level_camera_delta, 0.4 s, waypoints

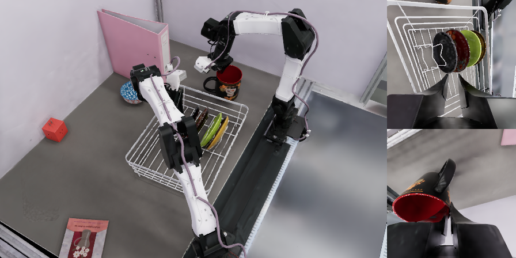R 111 904 1037, -21 98 -4, -70 -11 71, 6. L -44 861 761, 61 70 37, 75 -35 -56, 26. Camera 1031, 0 78 63, 100 0 0

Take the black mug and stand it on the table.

R520504489494502491494 L501498501501500500500
